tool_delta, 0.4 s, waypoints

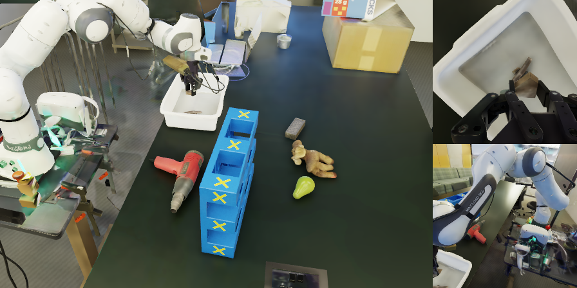R -113 914 1480, -3 100 1, -67 -2 74, 39. Camera 1062, 0 64 77, 100 0 0

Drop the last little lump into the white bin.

R473506540503498500462
